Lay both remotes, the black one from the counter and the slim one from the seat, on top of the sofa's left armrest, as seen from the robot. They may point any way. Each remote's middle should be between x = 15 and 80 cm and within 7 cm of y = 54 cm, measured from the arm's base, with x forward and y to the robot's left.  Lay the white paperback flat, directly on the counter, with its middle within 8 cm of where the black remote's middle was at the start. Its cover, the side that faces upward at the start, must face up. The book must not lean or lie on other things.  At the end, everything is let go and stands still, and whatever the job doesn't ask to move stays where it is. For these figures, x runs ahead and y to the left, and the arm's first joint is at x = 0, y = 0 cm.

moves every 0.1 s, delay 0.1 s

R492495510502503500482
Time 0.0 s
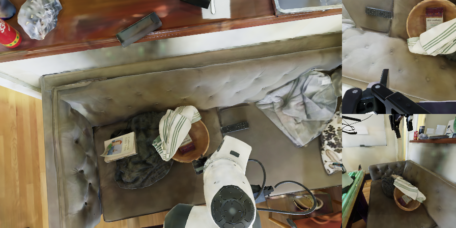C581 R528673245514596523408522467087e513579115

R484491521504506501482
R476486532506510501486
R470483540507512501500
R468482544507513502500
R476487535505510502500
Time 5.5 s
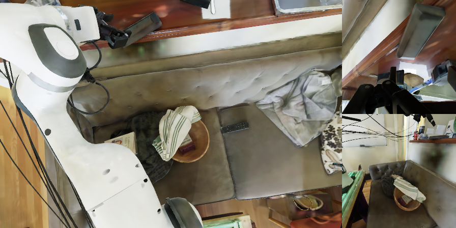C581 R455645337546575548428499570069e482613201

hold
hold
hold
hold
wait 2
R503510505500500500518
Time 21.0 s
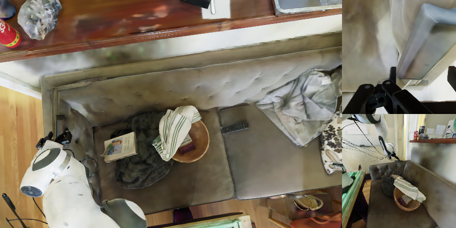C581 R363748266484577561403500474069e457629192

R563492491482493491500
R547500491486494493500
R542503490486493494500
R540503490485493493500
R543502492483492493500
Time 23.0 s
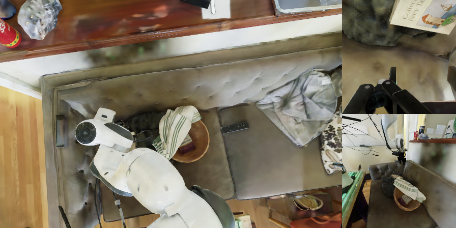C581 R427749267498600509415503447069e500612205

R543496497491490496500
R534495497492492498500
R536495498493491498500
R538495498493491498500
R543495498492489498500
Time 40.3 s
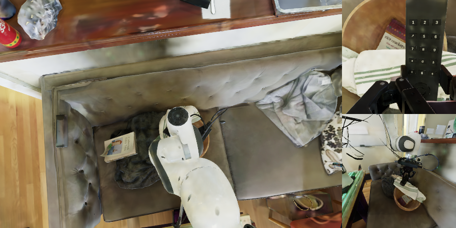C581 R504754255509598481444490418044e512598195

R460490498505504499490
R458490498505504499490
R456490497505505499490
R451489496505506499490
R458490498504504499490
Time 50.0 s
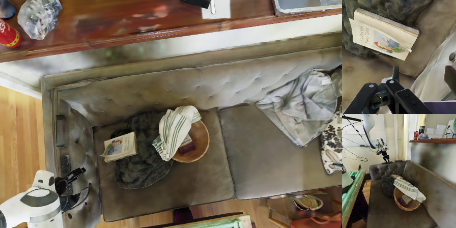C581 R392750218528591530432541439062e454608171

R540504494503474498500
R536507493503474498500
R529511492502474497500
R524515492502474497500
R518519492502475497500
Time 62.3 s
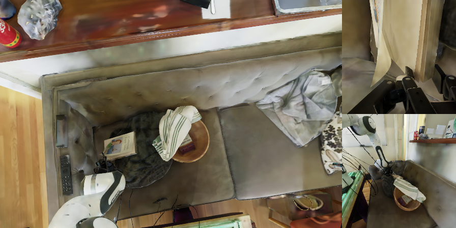C581 R401805230486579559537560429030e439645175

R510468496
R513460494
R516451494
R519445495501500501473
R521439499502500502475
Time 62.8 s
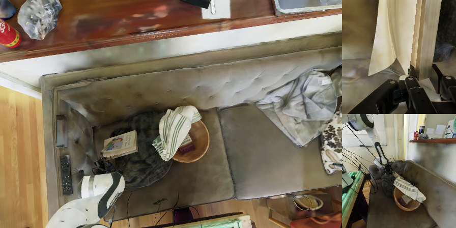C581 R403792232486578561536561430023e441635174

R522434503503501502477e525438494
R520429510504501503478e530437494
R519426514506501504479
R518424516506501503480
R517424517506501503480
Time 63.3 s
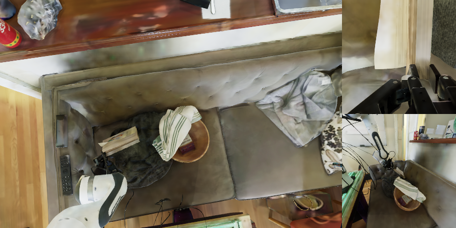C581 R410767240486573566531567433019e449615172

R516424516506500503490
R515424516507500503490
R514425516507499503490
R513425516507499502490e549453486
R512425516507499502490e551457486
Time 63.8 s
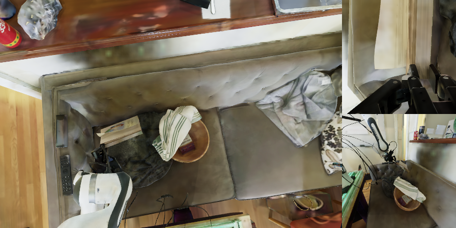C581 R416741250485567573525574437019e463598168

R512424517507499502490
R513424519507500502490
R513424519508500503490
R512424519508501503490
R512425519507501502490
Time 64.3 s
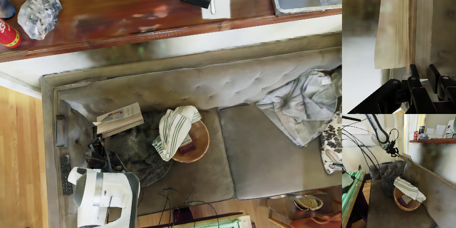C581 R421714261484559579521580444019e479586163

R511425520507501502490
R511425520507500502490
R510425520507500502490
R510426520507500502490
R509427521507500502490
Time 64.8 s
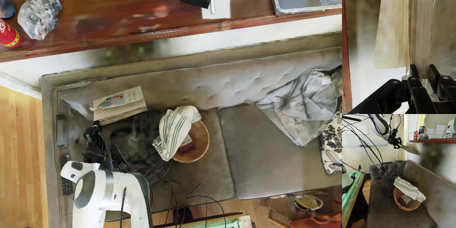C581 R426686271485550585515586452019e494580157

R507427522506500502490
R506429529506499502490
R505431536506499502490
R504438545505498502490
R503445553504498501490
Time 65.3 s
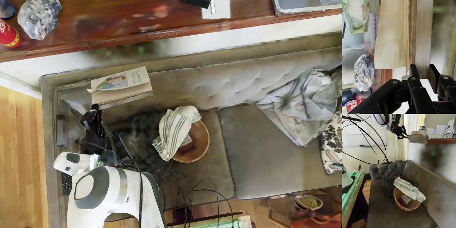C581 R434661283487542590510591459019e504577153

R499459554503497501490
R495470553502496500490
R490481552501496499490
R485491540501495498490
R483495542500495497490
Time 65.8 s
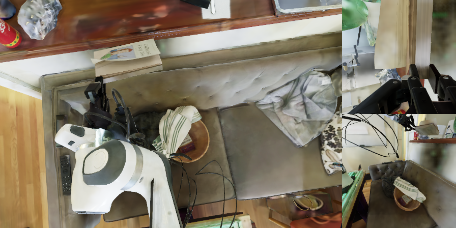C581 R441648299488538592507592462019e503578157

R483497545500495498490
R486496551500495498490
R485498542500496499490
R485499544500496499490
R484501546499496500490
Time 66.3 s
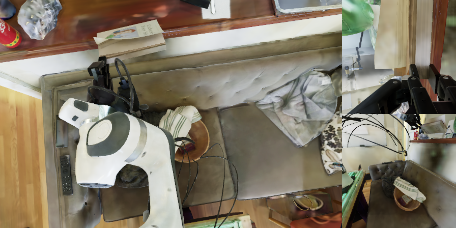C581 R443646313488538592509592463019e496582165

R485500551499496500490e474526544
R484501543499495500490e479523538
R483503545500495499490
R481505546500494499490
R481505551500494499490
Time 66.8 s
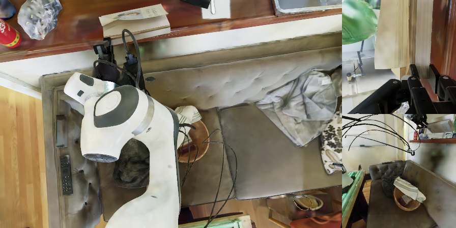C581 R446644327489538592507592463019e490587175

R478513553499494498490
R476520552500494498490
R474524547500494498490
R471527538500493498490
R471525530501493498490
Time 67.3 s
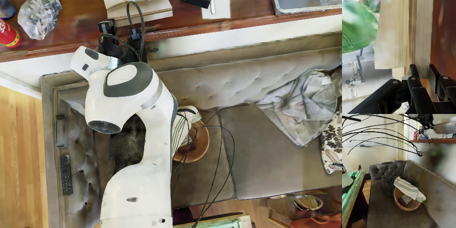C581 R447647341490539592507592461019e486595186

R472522523501493499490
R473518519501493500490e495526525
R475515515501494501490e497522521
R477515511500494501490
R478515508500495501490
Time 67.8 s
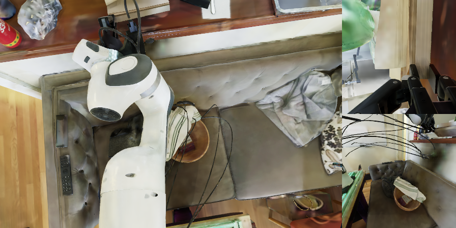C581 R445653348489539592509592462019e484602193

R478516505500495501490
R478517503500495501490
R478516503500495501490
R479513503500495502490
R479511503500495502490
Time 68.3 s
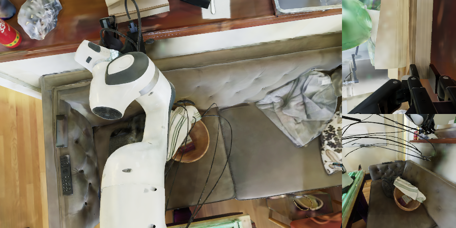C581 R445656349489539592510592462019e484604194

R479509503500496502490
R480509503500496501490
R480509502500496501490
R480509502499496501490
R482508502499496501490
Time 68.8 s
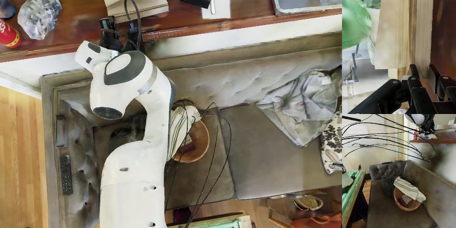C581 R443657349488538592510592463019e483605195

R486505502499497501490
R490504501
R495503500
R498502499
R501501498
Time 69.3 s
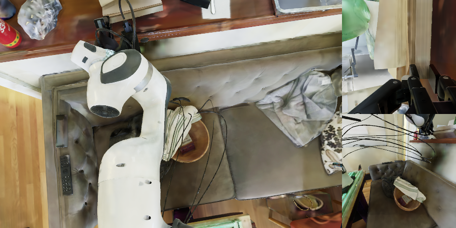C581 R439658350485538591510592463019e482607197

R501501498
R501501498
R501501498
R502501498
R502501498
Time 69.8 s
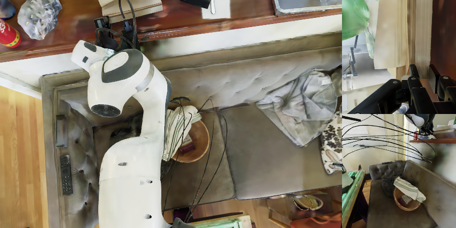C581 R439658350485539591510592462019e482608197

R502501498
R502501498
R502501498
R502501498
R502501498
R502501498
R502501498
R502500498
R502500498
R502500498
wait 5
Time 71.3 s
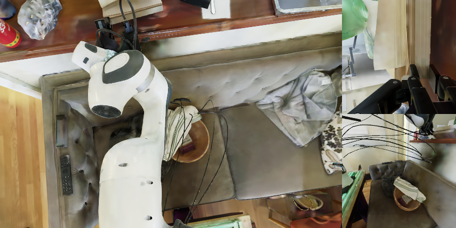C581 R440659349485539591510592462019e483607196

hold
R500499502
R500499502501500501539
R500499502501500501539
R499498502501500501538
R498495504501500500529
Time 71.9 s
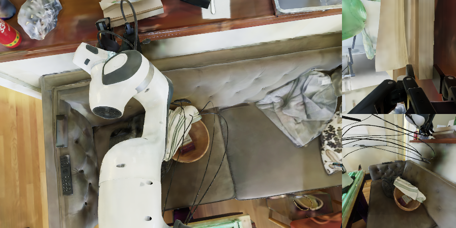C581 R440660348485540590510592461038e482607196

R497494504502500500520
R497495504501500500511
R498496503
R498499502
hold
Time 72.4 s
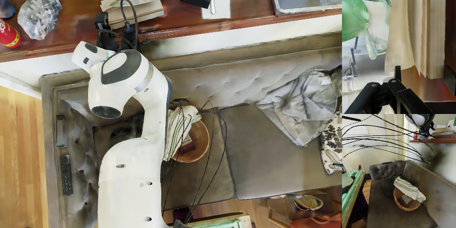C581 R440658349485539591509592462058e482607196

R500502501
R500502501
R500502501
R500503501
R501503500
